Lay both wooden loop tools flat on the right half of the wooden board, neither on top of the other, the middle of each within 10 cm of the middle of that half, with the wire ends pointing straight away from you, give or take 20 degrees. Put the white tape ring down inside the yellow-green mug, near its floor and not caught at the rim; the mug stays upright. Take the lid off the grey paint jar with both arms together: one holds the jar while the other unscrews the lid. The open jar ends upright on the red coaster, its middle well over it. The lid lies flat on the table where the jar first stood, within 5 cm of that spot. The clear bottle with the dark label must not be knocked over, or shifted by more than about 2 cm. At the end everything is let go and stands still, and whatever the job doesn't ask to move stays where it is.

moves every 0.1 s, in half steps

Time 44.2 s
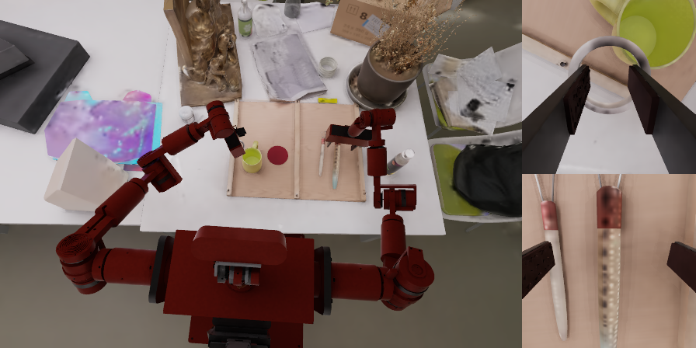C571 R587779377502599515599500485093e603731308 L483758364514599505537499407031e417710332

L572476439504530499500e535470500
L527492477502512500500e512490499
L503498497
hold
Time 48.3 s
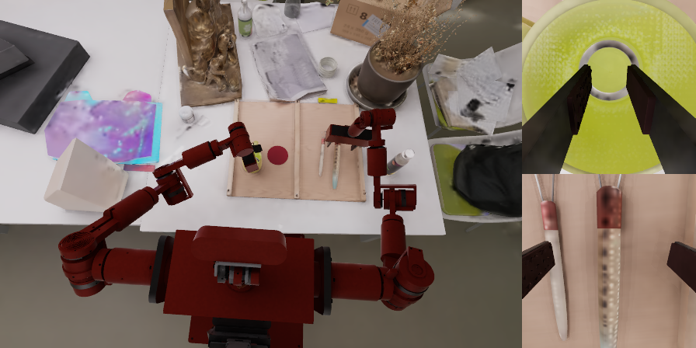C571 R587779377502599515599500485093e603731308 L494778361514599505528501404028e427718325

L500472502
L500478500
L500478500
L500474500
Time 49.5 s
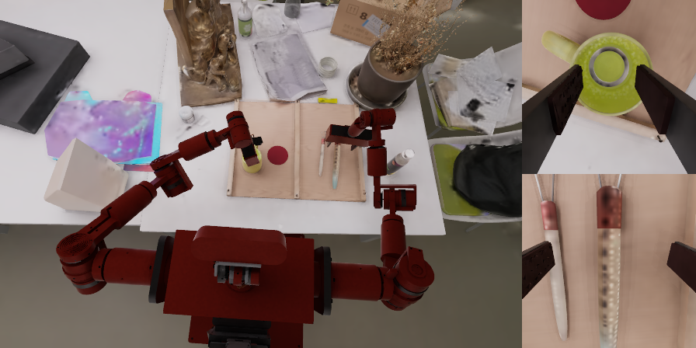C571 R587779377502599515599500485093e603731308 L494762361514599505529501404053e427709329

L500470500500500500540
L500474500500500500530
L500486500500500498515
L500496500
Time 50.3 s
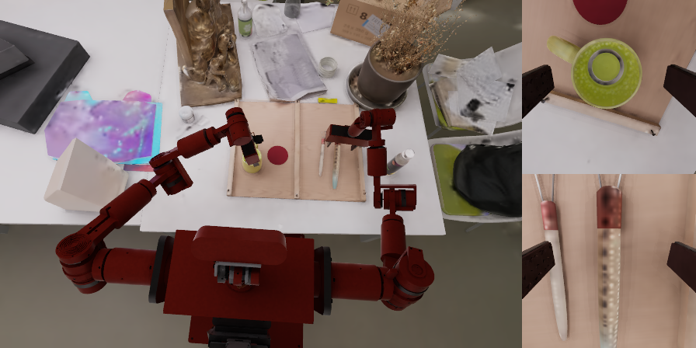C571 R587779377502599515599500485093e603731308 L495758361515599504528500404093e427706330

hold
hold
hold
L488500519500492500500e495500503
L453504569501468498500e471506509
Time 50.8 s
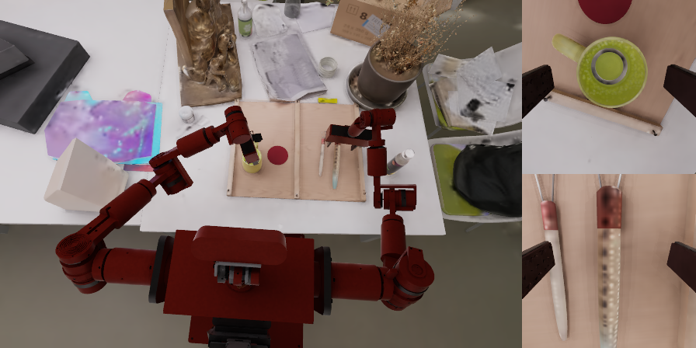C571 R587779377502599515599500485093e603731308 L493758364516599505534499406093e425707330

L401510627504438493500e442516516
L345514667506418490500e420524517
L296514677508406492500e409524514
L265514660509404494500e405522508
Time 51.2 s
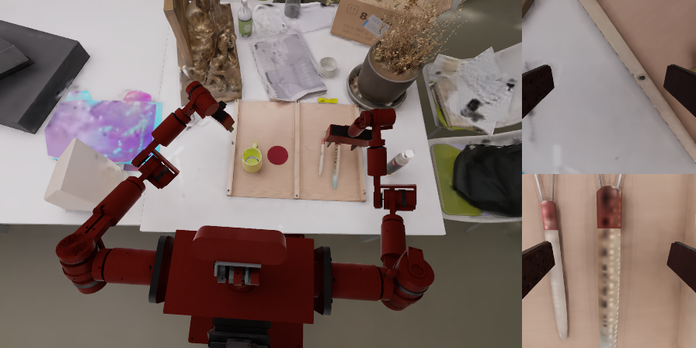C571 R587779377502599515599500485093e603731308 L458760398514597520582500443093e411710333

L263512627509412496500e413518505
L297508586508430498500e428512501
L371504546506458499500e454508499
L450502516502484500500e483504498
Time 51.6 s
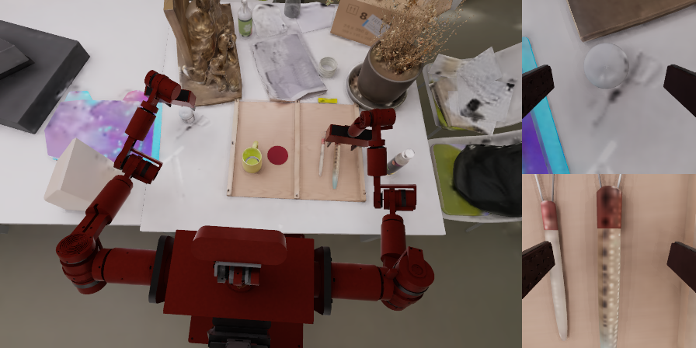C571 R587779377502599515599500485093e603731308 L422762414504596528599501483093e397713333

L491500504
hold
hold
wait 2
L503522505e501506498
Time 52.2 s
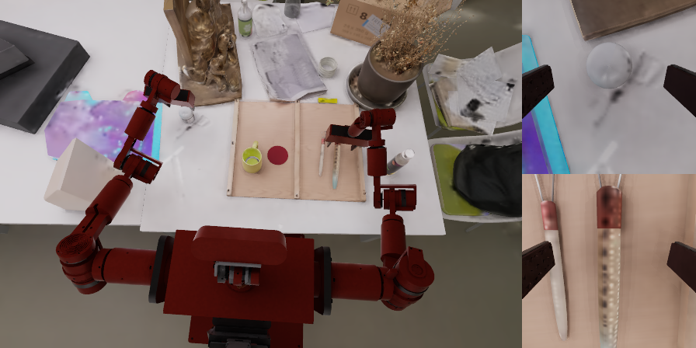C571 R587779377502599515599500485093e603731308 L422763415504596528599500484093e397713333

L506568517e509512494
L504602524e513516493
L502586516e511514493
L501538504e503508497
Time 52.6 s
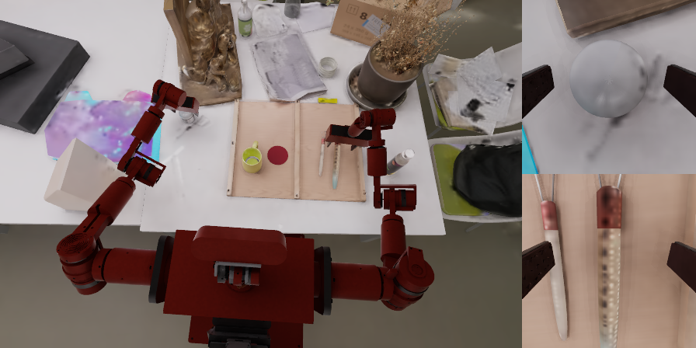C571 R587779377502599515599500485093e603731308 L422779418504596528599500484093e399715332

L500508500
hold
hold
hold
hold
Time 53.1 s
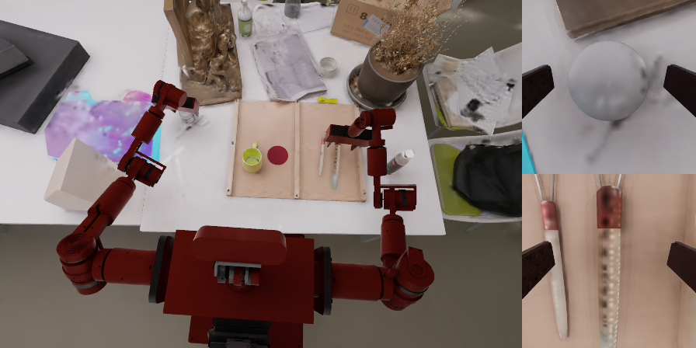C571 R587779377502599515599500485093e603731308 L422780418504596528599500484093e399715332

L500500500500500500460
L500500498500500500460
L500500500500500500460
L500500500500500500460
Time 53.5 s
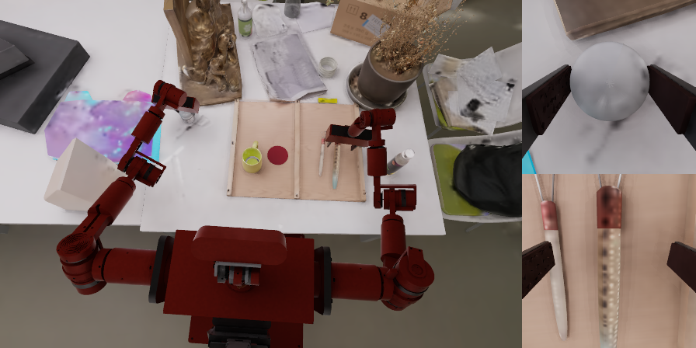C571 R587779377502599515599500485093e603731308 L422779418504596528599500484060e399715332

L500500500500500500460
L500500500500500500460
L500500500500500500460
L500488500
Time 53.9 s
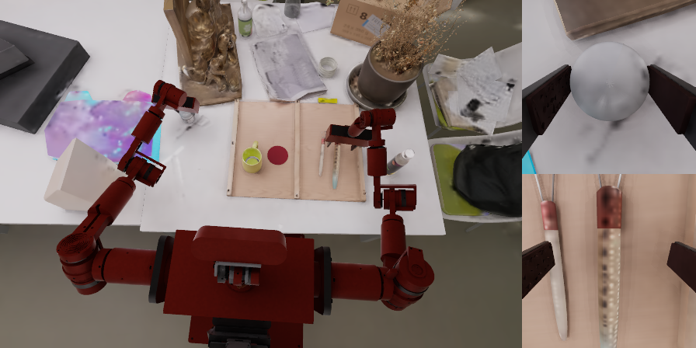C571 R587779377502599515599500485093e603731308 L422779418504596528599500484060e399715333

L500476500
L500472500
L500470500
L500470500
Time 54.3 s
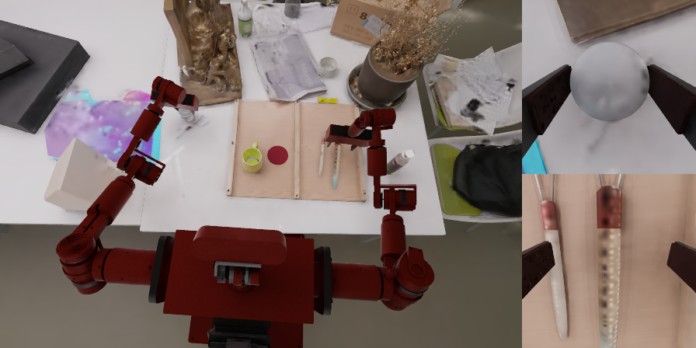C571 R587779377502599515599500485093e603731308 L423774418504596528599500483060e399713333

L500470502
L500472502
L500472500
L500482500
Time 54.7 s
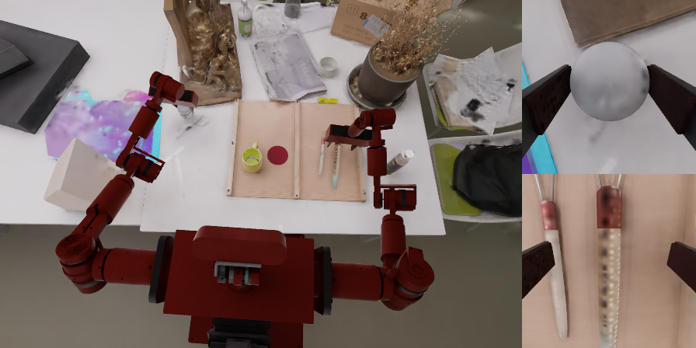C571 R587779377502599515599500485093e603731308 L423768418504596528599500483060e399711334

L500494502
hold
hold
hold
L515490492500506498490e500502500
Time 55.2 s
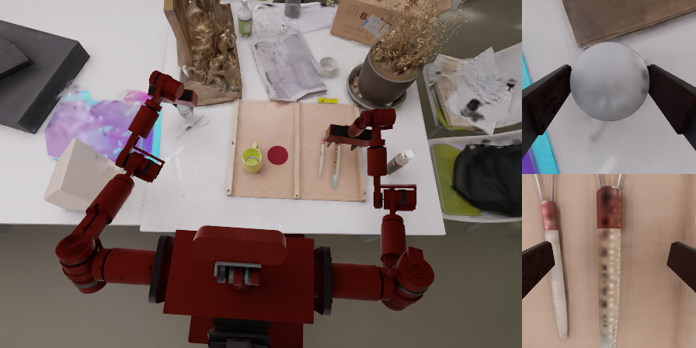C571 R587779377502599515599500485093e603731308 L424767418505596528598500482060e399710334

L549464474499526496490e502500500
L590432447499552494490e505494503
L616408417498574492490e505488505
L619398389499588494490e507484504
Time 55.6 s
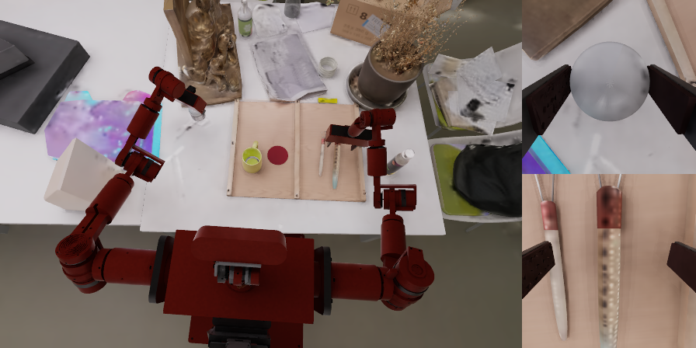C571 R587779377502599515599500485093e603731308 L442752404520596522582496443060e400709335

L601404373502594500490e509486504
L574418371505590503490e507488504
L544440393505574505490e505490503
L521466433505546503490e502494501
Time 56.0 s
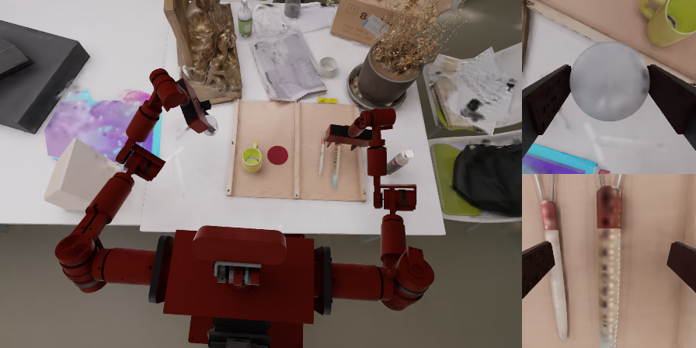C571 R587779377502599515599500485093e603731308 L456737380527596510536499407060e401707336

L506486474502518501490e500500500
L501498496
hold
hold
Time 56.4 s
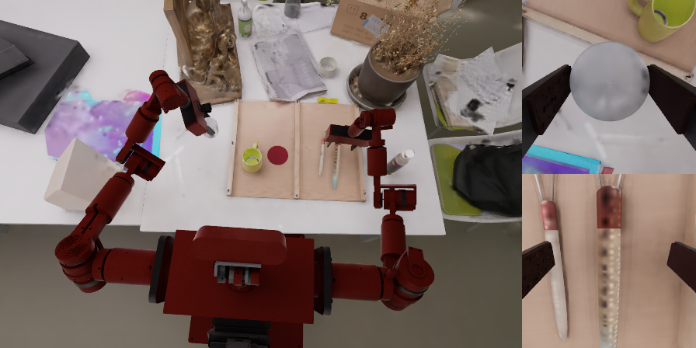C571 R587779377502599515599500485093e602731308 L456736378528596509531500405060e401707336

hold
R496500507503500497500e496500501
R484502527512498491500e488504501
R461498551525494486500e477510497
R431490570539490482500e466518496
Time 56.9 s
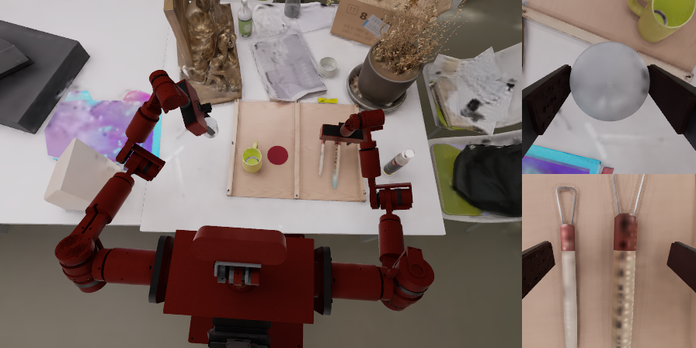C571 R581778385510596528599494487093e599732308 L456736378528596509531500405060e401707336

R396478581551484482500e459522491
R354460578560474485500e454524488
R309442562565466495500e449524486
R269424533566458502500e447524484
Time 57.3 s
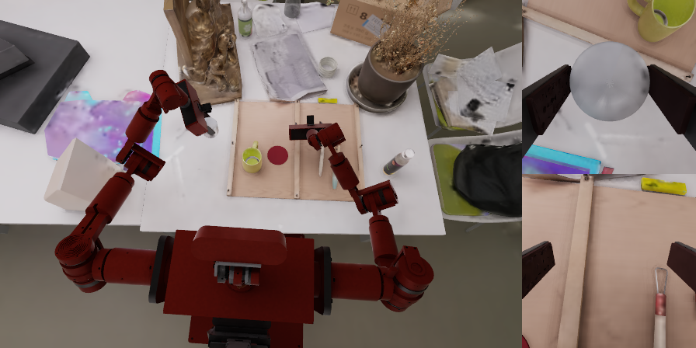C571 R547768400506572569599490503093e589737306 L456736378527596509531500405060e401707336

R237412493564450511500e446522482
R223406445558444519500e448520482
R232406402549442525500e452518481
R260414375541444525500e458514481
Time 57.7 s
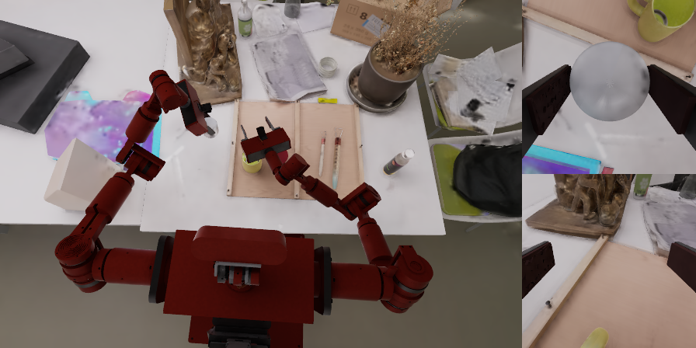C571 R491748387465537586592496539093e579741302 L456736378527596509531500405060e401707336

R305428366530452524500e465510484
R361446383521462518500e474508488
R421468427513476509500e486504493
R471488472503492503500e495502497
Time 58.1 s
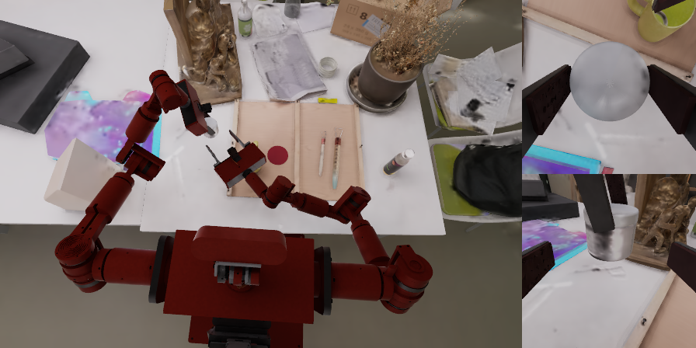C571 R465738367442520579580499559093e574742300 L456736378527596509531500405060e401707336

R495498495
hold
hold
hold
R494502510e496498501
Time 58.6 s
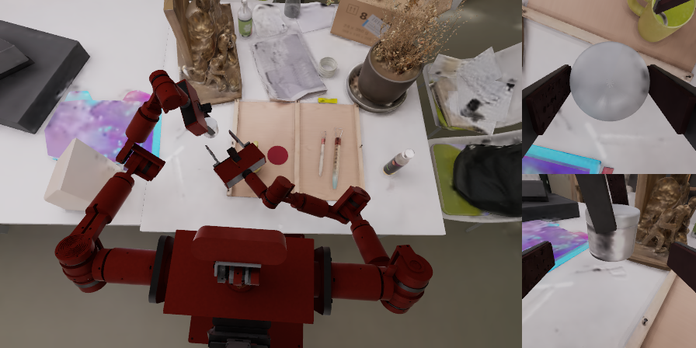C571 R465739367442521579581499559093e573742300 L456736378527596509531500405060e401707336

R476508530e483490508
R461514551e468478514
R454516558e463474515
R459514553e464476513
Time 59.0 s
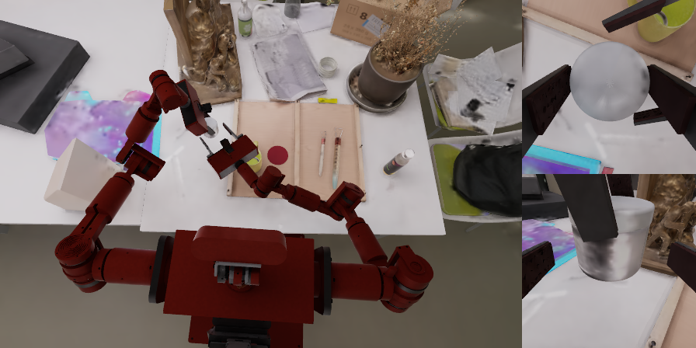C571 R458742377443521579581500559093e568739302 L456736378527596509531500405060e401707336

R474508535e475482508
R489502513e491494504
hold
hold
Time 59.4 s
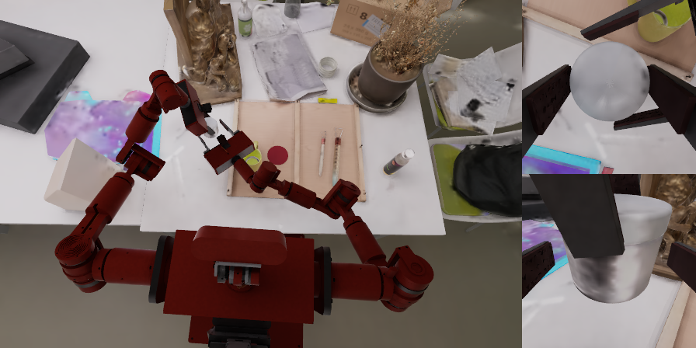C571 R455743380443521579581499559093e565737303 L456736378527596509531500405060e401707336

hold
hold
R500500500500500500460
R500500500500500500460
R500500500500500500460
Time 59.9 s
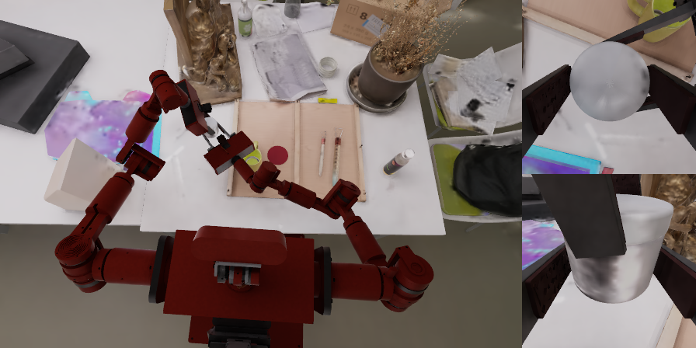C571 R455743380442521579581500559060e565737303 L456736378528596509531500405060e401707336

R500500500500500500460
R500500500500500500460
R500500500500500500460
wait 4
L500498500500482500490
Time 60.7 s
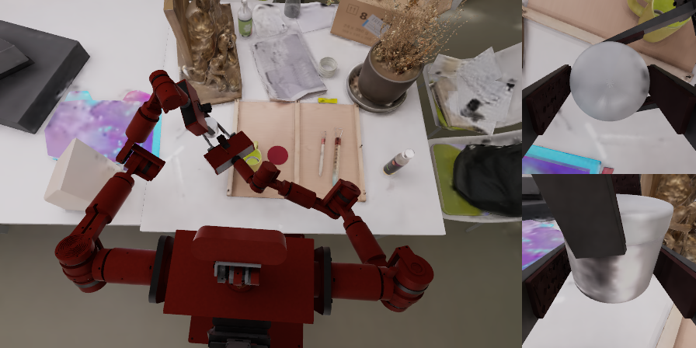C571 R455743380442521579581500559060e565737303 L456736378527596509534500406060e402707335

L500498500500466500490
L500500500500460500490
L499500502500460500490
L499500502500460500490
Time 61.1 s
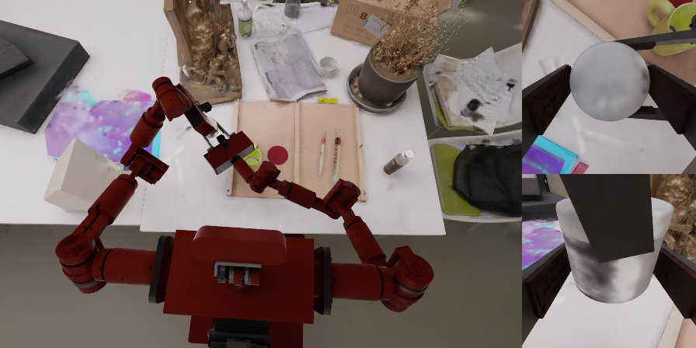C571 R455743380442521579581500559060e565737303 L456736378523596517559500419060e405710334

L500498500500462500490
L500498500500462500490
L500500500500462500490
L500500500500462500490e506500501
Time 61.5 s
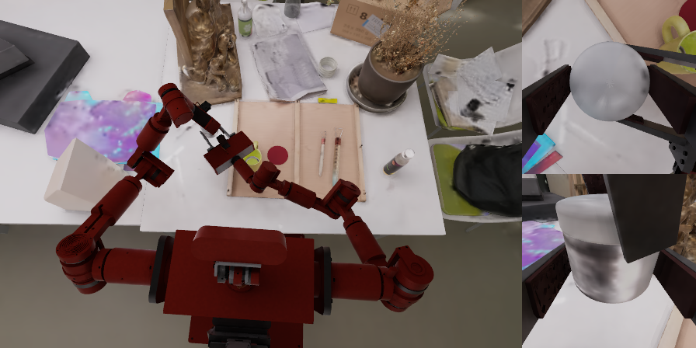C571 R455743380442521579581500559060e565737303 L456735379517596522580500440060e409711333

L500500502500460500490e502496501
L499498502500462500490
L498498500502462500490
L500500500502460500490
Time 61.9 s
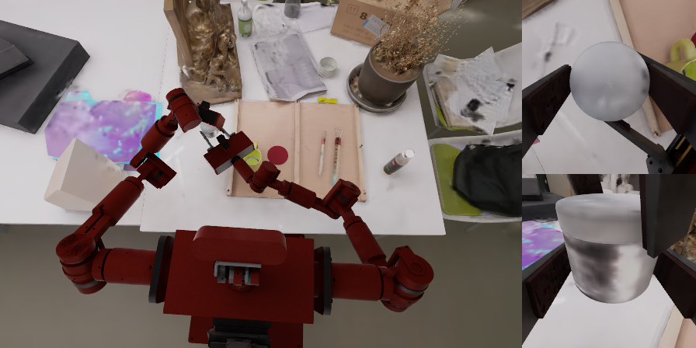C571 R455742380442521579581500559060e565737303 L456735379510596527594500466060e411711333

L500500500500460500490
L500498500500462500490e509486504
L500498500500462500490e503484505
L498498500500462500490
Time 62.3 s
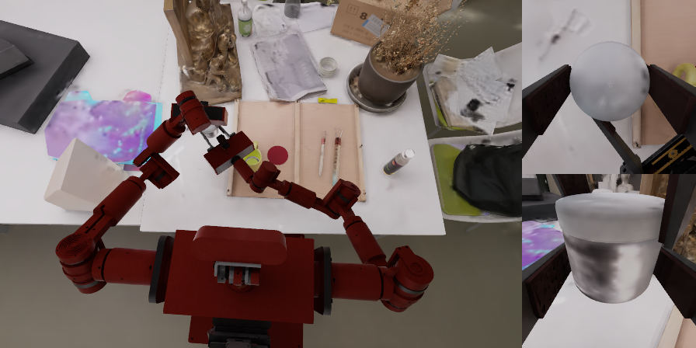C571 R455743380442521579581500559060e565737303 L456735379502596529600500495060e414709333

L498498500500462500490
L500496498500462500490
L500496498500462500490e513480503
L500496500500462500490e510474506
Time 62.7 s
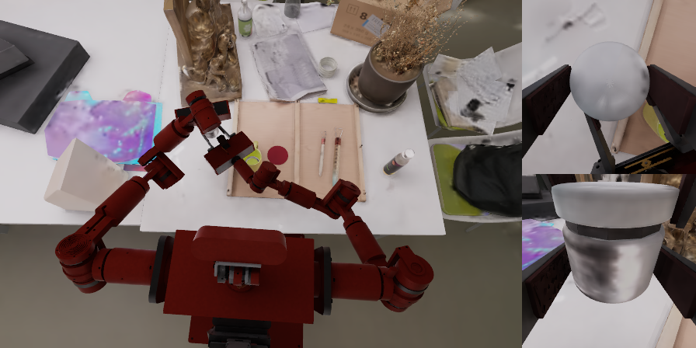C571 R455743380443522579581499559060e565737303 L455734379493596528597500525060e419706333

L498494500500462500490
L500492498500462500490
L500490498500462500490
L500482500500478500490e504468507
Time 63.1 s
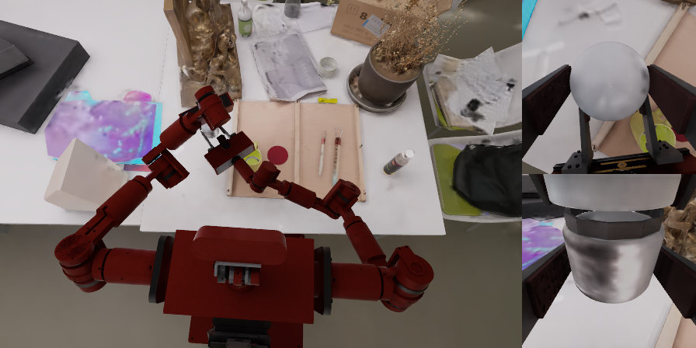C571 R455744380443522579581499559060e565737303 L455733379486596525587500549060e423702332

L500474500e491462513
L498480500
L500492500
hold
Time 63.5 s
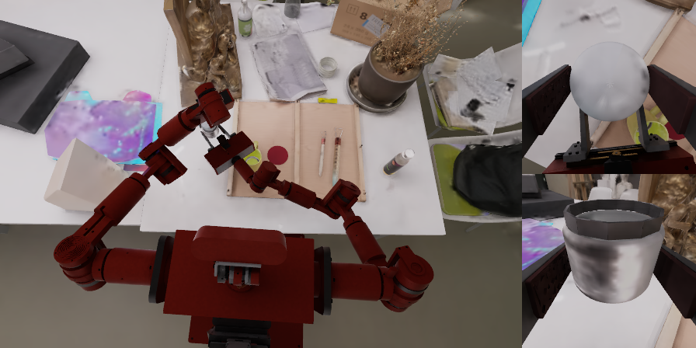C571 R455744380443522579581499559060e566737303 L456729379486596526587499550060e422698334

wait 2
R515504503e512506497
R553518508500508500490e537520491
R606536513500518500490e566536484
R648548509500524500490e592546472
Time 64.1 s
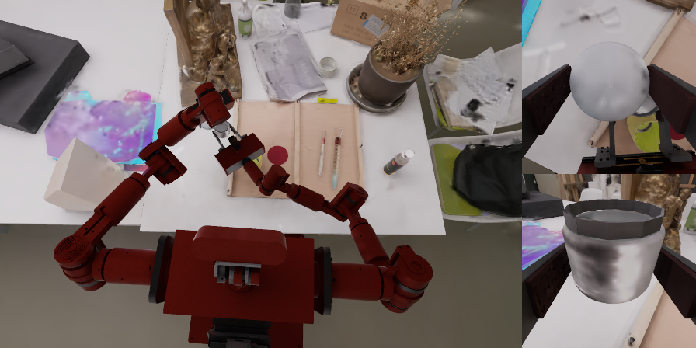C571 R470747382449520583585500552060e575742300 L456729379486596525586499550060e422698334

R677552500498528500490e611550459
R688550486498528499490e616548445
R683542472500528498490e615540437
R662532465501524498490e602528438
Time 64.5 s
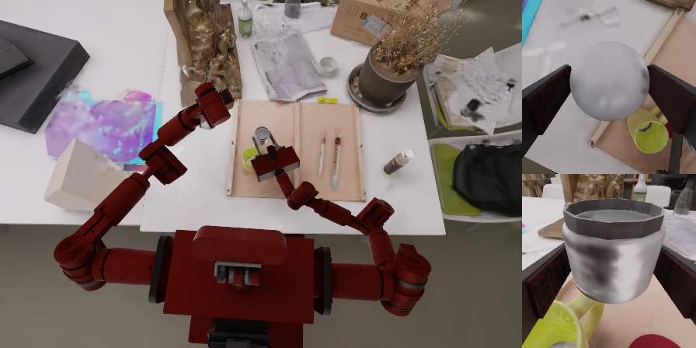C571 R508756378467521592594500534060e597750290 L456729379486596525586499550060e422698334

R627522465501518498490e580516448
R578512475500512500490e549508465
R528504489e517502486
R506502499
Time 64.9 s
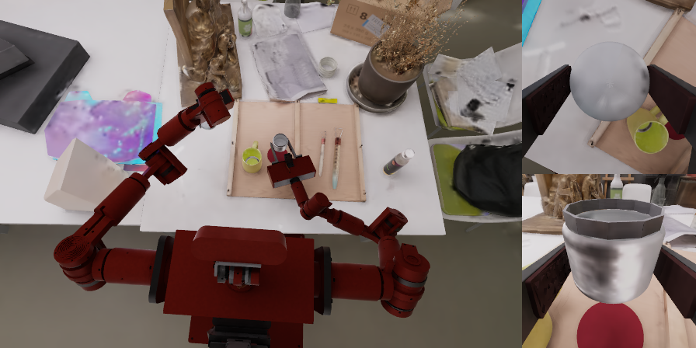C571 R522759373473521594596500527060e606753283 L456729379486596525586499550060e422698334

hold
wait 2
R501514504e499502496
R502548510500502502490e494510485
R503588514500504502490e489518472
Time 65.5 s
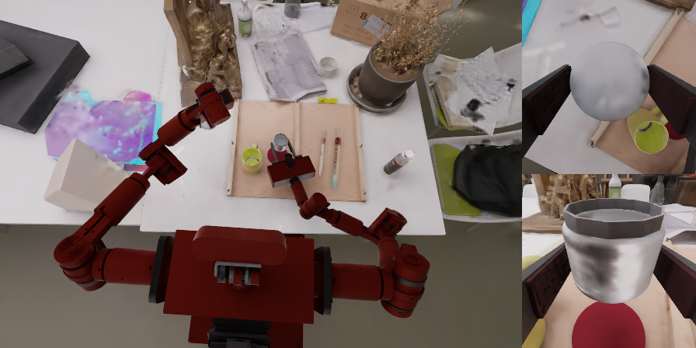C571 R522765375474520595597501526060e606754281 L456729379486596525586499550060e422698334

R499612504e486520466
R494610493501496496490e486518468
R493576489501494496490e492512477
R499530494e498504490
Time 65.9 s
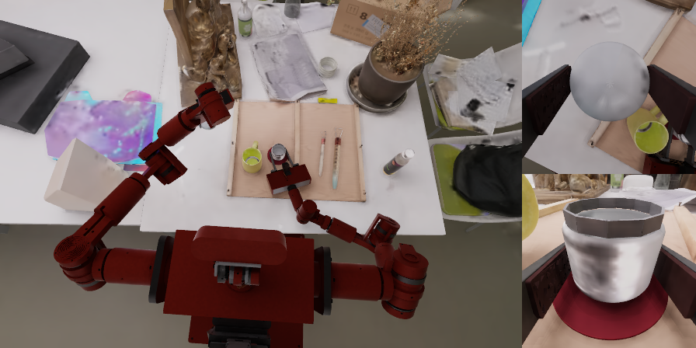C571 R522784374473521594596499528060e604757276 L456729379486596525586499550060e422698334

R500506498
hold
hold
hold
R500506502
